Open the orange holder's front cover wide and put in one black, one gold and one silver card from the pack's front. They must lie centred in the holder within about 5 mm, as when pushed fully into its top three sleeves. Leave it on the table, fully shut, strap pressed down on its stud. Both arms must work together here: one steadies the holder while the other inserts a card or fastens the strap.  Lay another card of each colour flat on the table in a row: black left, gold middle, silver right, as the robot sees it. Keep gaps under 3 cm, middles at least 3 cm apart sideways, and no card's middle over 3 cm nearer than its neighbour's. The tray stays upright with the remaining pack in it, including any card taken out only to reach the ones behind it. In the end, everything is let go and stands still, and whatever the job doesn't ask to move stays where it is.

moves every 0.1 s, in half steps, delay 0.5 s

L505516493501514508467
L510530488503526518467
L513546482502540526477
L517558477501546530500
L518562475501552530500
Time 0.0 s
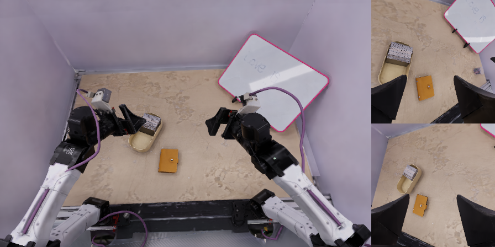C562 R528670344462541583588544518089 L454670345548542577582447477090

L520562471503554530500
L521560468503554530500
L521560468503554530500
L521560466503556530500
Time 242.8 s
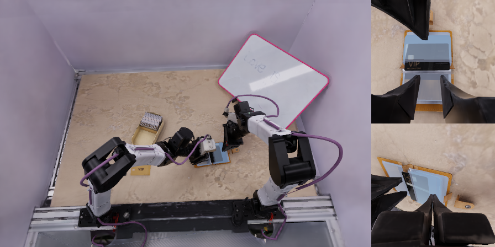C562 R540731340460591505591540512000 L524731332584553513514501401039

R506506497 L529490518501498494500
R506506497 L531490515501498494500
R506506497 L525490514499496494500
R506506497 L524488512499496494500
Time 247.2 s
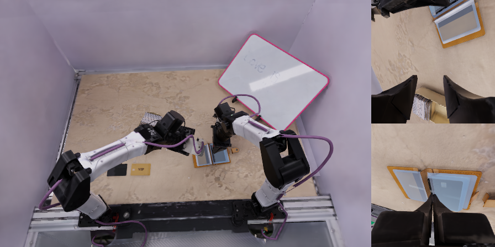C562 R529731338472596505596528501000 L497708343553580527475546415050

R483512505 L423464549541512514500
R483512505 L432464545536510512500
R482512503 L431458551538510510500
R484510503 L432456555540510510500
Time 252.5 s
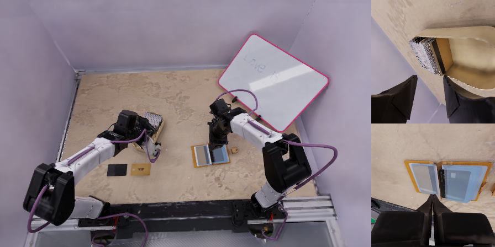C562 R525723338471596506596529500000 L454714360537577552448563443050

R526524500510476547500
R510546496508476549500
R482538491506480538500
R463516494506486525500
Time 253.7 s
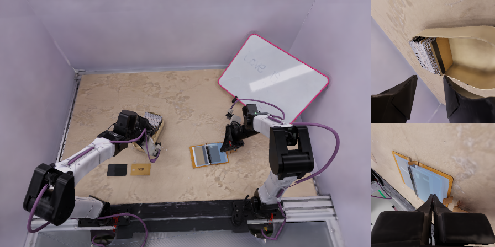C562 R537731340437578499577563510000 L454714360537577552448563443050

R444484507507510467500
R444490515510512464500
R463488524512514472500
R484488527509514482500
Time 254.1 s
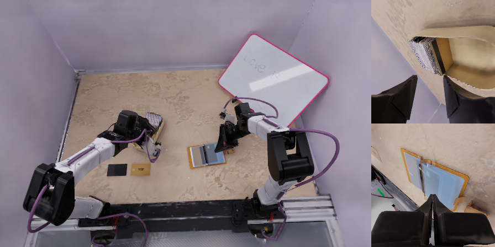C562 R530728337438578498577562513000 L454714360537577552448563443050

R531490529508514487500
R564488534508512489500
R582486534506510489500
R570484521507504491500
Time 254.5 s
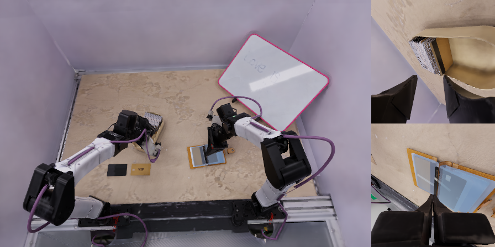C562 R520727334450586497585550516000 L454714360537577552448563443050

R560482511505498493500
R550480506507496493500
R550478508507496493500
R546478509507498495500
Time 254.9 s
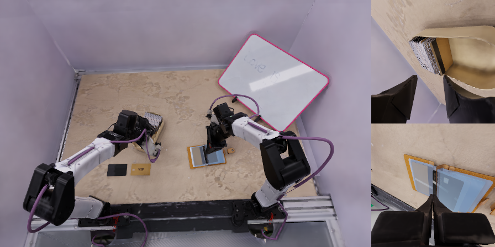C562 R523728337455589501589544512000 L454714360537577552448563443050

R539478506505498495500
R533478507505498495500
R529478505505498495500
R528478508505498495500
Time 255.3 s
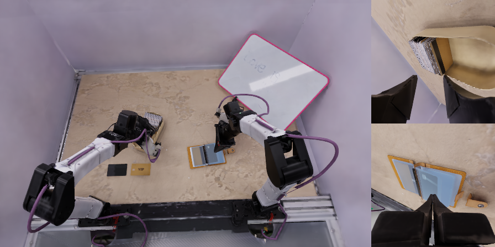C562 R532728339458591502590541511000 L454714360537577552448563443050

R528476510507498495500
R528476510508500497500
R522476511508500497500
R516476510508500497500
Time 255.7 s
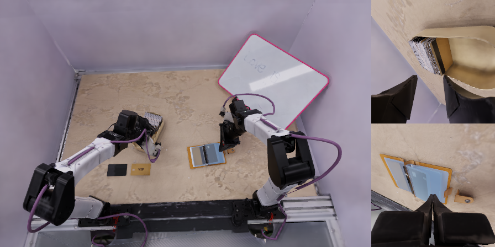C562 R537728339460591502591540511000 L454714360537577552448563443050

R509476509506500497500
R507476509506500497500
R507476509506500497500
R507476509506500499500
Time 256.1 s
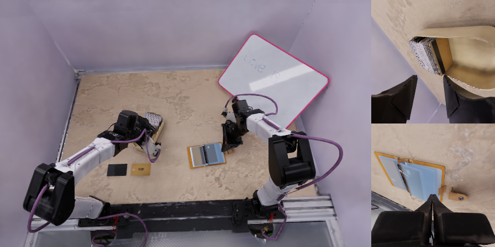C562 R539729339461592502591539512000 L454714360537577552448563443050

R506478509506500499500
R505484505
R503492504
R502500500
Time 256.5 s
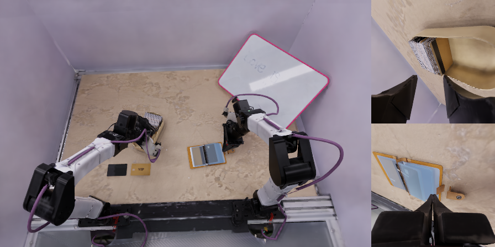C562 R540728339461592502591539512000 L454714360537577552448563443050

hold
hold
hold
hold
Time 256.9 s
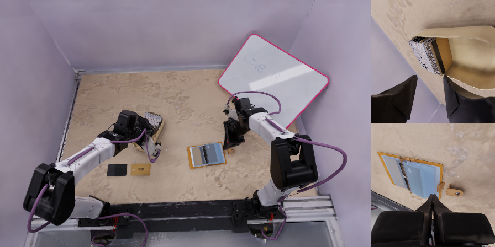C562 R541725340461592505592538513000 L454714360537577552448563443050

R471502496499504496500
R440500491499510492500
R417498489496514488500
R407504490498518488500
R421510502500522490500
R436520506498524490500
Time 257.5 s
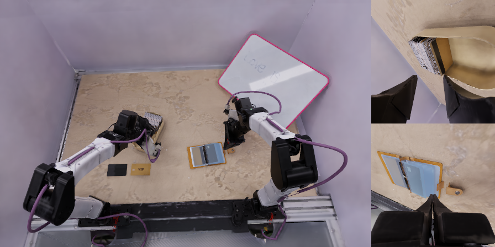C562 R541725340462592505592537513000 L454714360537577552448563443050

R451524508499524492500
R457524509499520492500
R469526509499516496500
R477528510500512498500
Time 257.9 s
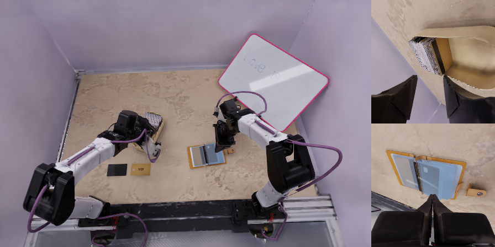C562 R530725337467594503594533513000 L454714360537577552448563443050

R485530508500510500500
R487528506502508500500
R488528502
R492530499
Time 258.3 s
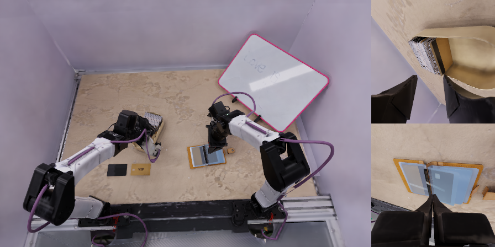C562 R524727336471596504596529505000 L454714360537577552448563443050

R495532495
R496536488495504497500
R496536486493502497500
R497534484493502497500
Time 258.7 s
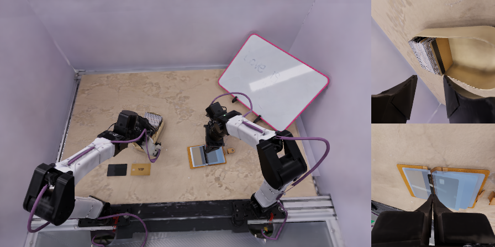C562 R522728338471595506596529503000 L454714360537577552448563443050

R497532484493502497500
R497528484
R497526484
R497526484
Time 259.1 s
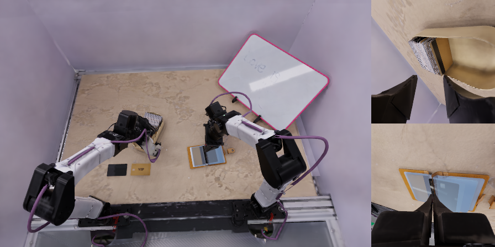C562 R521729339470595508595530503000 L454714360537577552448563443050

R499526484495502497500
R500524486
R501514492
R503508495
R504508497
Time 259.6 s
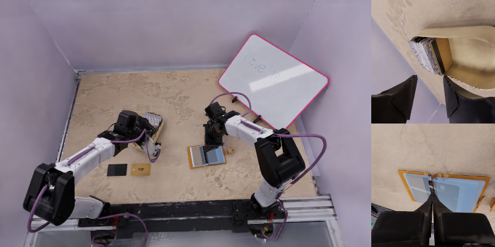C562 R521730339471595507596529503000 L454714360537577552448563443050

R504508497
R504506497
R504486497
R504466497
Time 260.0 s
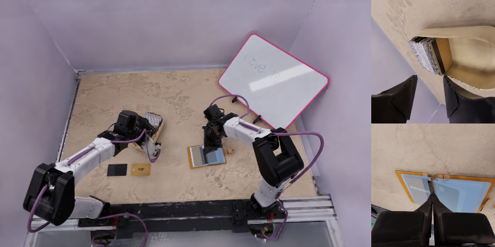C562 R520732338471595506596529502000 L454714360537577552448563443050

R505446495
R504426497
R500430502
R495436509505500505500
R493448509507500507500
R491454509507500507500
R490454512507500507500
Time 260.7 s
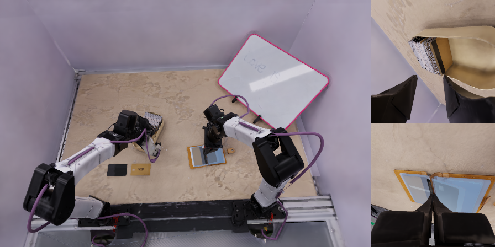C562 R521732337473596504596527500000 L454714360537577552448563443050

R490454514507500507500
R490458514507500507500
R491472509507500505500
R498490502
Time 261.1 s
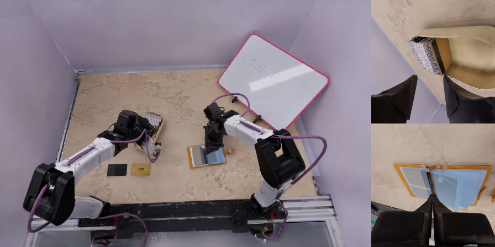C562 R522729336474597503597526500000 L454714360537577552448563443050

hold
R502506498
R500506498
R500506498
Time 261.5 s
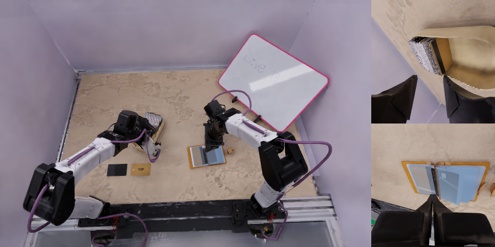C562 R521723338472596507596528501000 L454714360537577552448563443050

R500506500
R500506500
R500506500
R500506500
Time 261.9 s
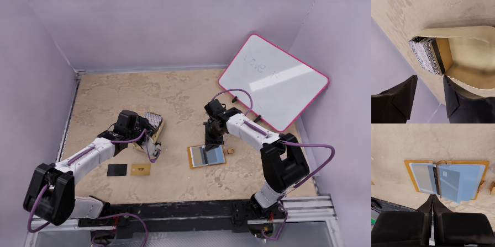C562 R521723338472596507596528501000 L454714360537577552448563443050

R500506500
R500506500
R500506500
R500504500
R500504500
R500504498
R500504498
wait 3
R522500500498496512500
R545498501498492525500
R563496504499488535500
R568486509505482542500
R551488512511476547500
R540496512514472550500
R521520505512472551500
R507538503510472551500
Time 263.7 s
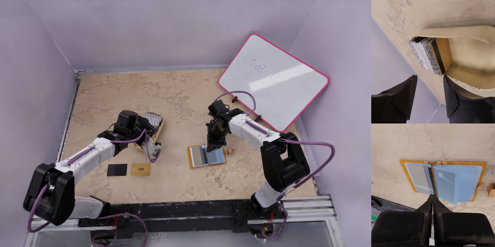C562 R525725337468595503595532498000 L454714360537577552448563443050

R479534495508476539500
R459512494510480527500
R453488499515486516500
R457484499513488508500
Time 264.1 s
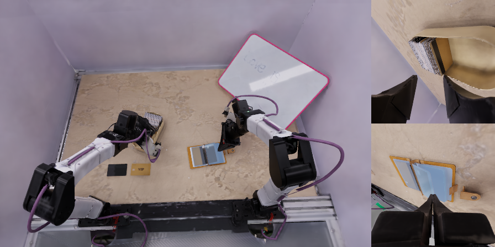C562 R536727339451587502587549501000 L454714360537577552448563443050

R461474498509494507500
R463464498507498505500
R459456496506500497500
R453452497509500491500
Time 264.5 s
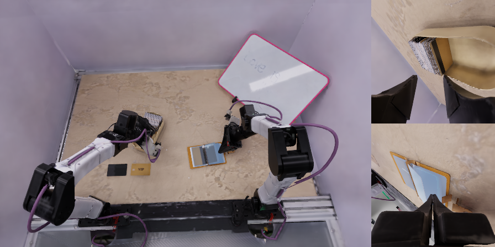C562 R535732338438578498578562506000 L454714360537577552448563443050

R447460500509502482500
R444466505510502476500
R443476511511506470500
R441482513513508466500
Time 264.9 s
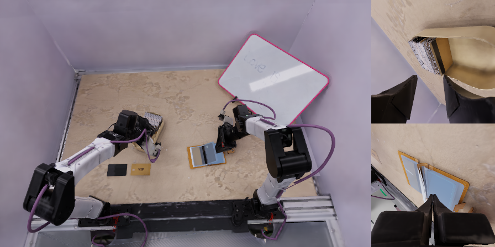C562 R529730337436577497576564511000 L454714360537577552448563443050

R462486514512508474500
R484486517507510483500
R532488523504510487500
R567486528504508489500
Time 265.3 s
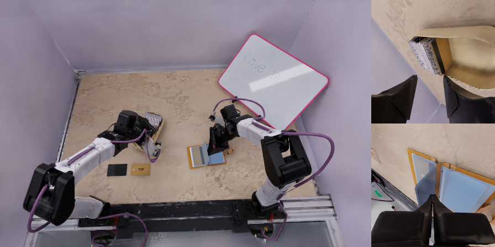C562 R521728334443582496581556514000 L454714360537577552448563443050

R584484529504506489500
R568482522507500491500
R557478513507494493500
R548476509507490495500
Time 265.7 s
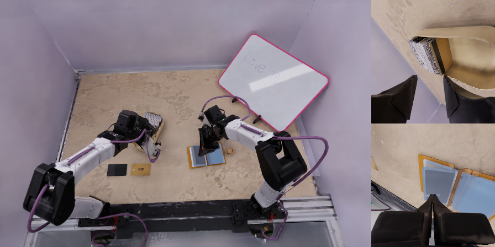C562 R514728334454589500588545516000 L454714360537577552448563443050

R548474511508492497500
R544474511510494496500
R536472510510492496500
R530472507510492496500
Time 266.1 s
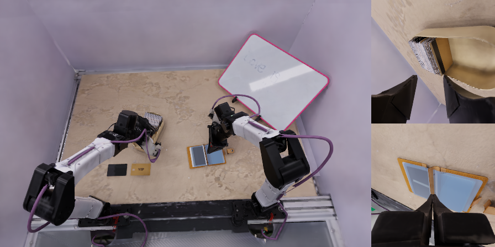C562 R524729337458591501590542510000 L454714360537577552448563443050

R528476508508494499500
R528476508508494499500
R528476510508496499500
R526476508508494499500
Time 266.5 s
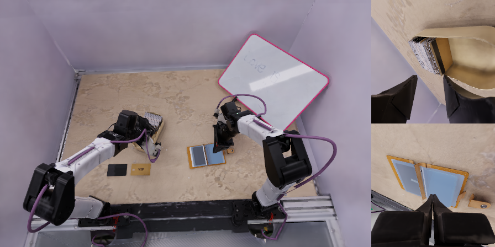C562 R530729338460592501591540510000 L454714360537577552448563443050

R517476507508494499500
R513476506508494499500
R509476505506496499500
R507474505506496499500
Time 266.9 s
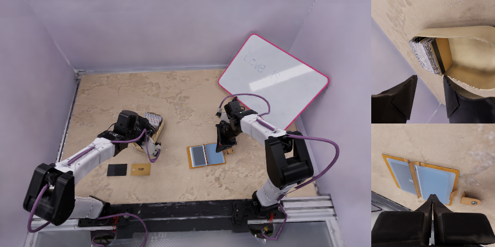C562 R533729338461592502591539511000 L454714360537577552448563443050

R507474507506496499500
R507474507508496501500
R506476511508498501500
R504482512508498501500
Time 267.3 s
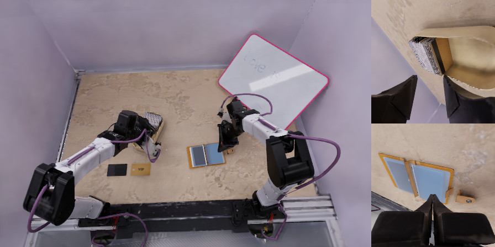C562 R535729339461592502592538512000 L454714360537577552448563443050

R501492508
hold
R500504498
hold
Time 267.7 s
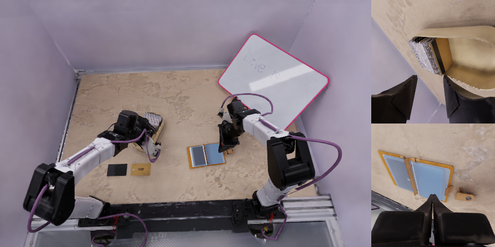C562 R536727338461592503592538514000 L454714360537577552448563443050

hold
hold
hold
hold
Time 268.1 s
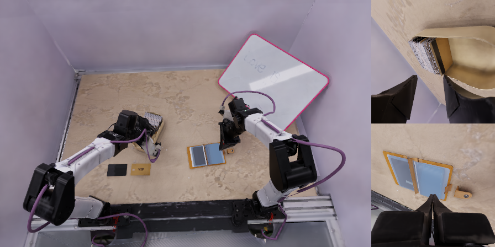C562 R536725340461592505591538515000 L454714360537577552448563443050

hold
R499502496
R499502496
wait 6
L497514496
L497526494
L497526494
L498526498
L498518502
L499516504
L498516502
L501514506
L503514506
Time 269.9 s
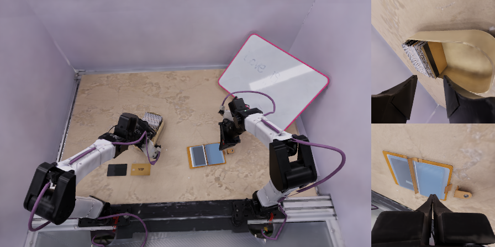C562 R536725339461592505591538515000 L453718359536579550447562442050

L503510506
L503508506
L503506506
L503502506
